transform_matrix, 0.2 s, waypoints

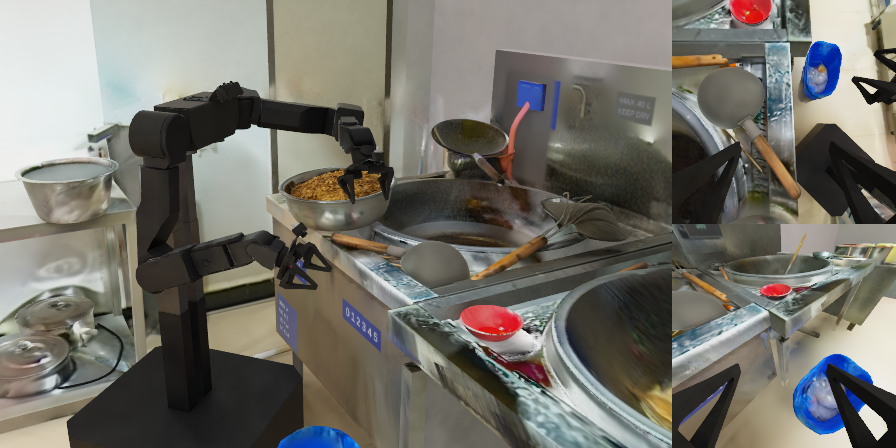R 445 -217 109, 93 3 -37, 3 -100 -2, 99. L 481 62 231, 33 -38 -86, -71 -70 4, 99. Camera 1003 -1597 789, -33 88 -34, 94 35 0
right matrix: 0.366 0.027 0.930 0.445 -0.012 -0.999 0.034 -0.217 0.931 -0.024 -0.365 0.109; gripper: 0.099
left matrix: 0.621 -0.709 0.335 0.481 -0.598 -0.704 -0.383 0.062 0.508 0.038 -0.861 0.231; gripper: 0.099

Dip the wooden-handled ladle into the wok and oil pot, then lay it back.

right matrix: 0.365 0.027 0.931 0.445 -0.012 -0.999 0.034 -0.217 0.931 -0.024 -0.364 0.109
left matrix: 0.792 -0.534 0.298 0.507 -0.463 -0.842 -0.277 0.069 0.398 0.081 -0.914 0.209
